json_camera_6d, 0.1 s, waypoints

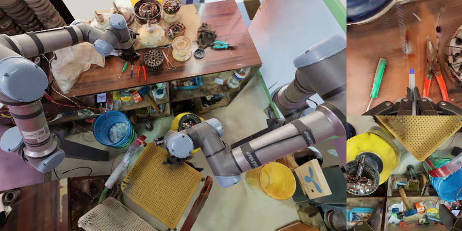R -24 105 829, -16 3 99, -96 23 -16, 87. L -257 -334 1060, 0 32 95, 100 3 -1, 7. Camera 962, 0 -31 -95
{"right": {"position": [-0.024, 0.105, 0.829], "rotation": [0.236, 0.972, 0.010, -0.959, 0.235, -0.161], "gripper": 0.087}, "left": {"position": [-0.257, -0.334, 1.060], "rotation": [0.032, -0.947, 0.319, 0.999, 0.030, -0.012], "gripper": 0.007}}

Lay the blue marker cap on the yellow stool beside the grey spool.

{"right": {"position": [-0.023, 0.203, 0.837], "rotation": [0.493, 0.868, 0.066, -0.854, 0.497, -0.157], "gripper": 0.088}, "left": {"position": [-0.257, -0.334, 1.060], "rotation": [0.036, -0.949, 0.314, 0.999, 0.032, -0.016], "gripper": 0.000}}
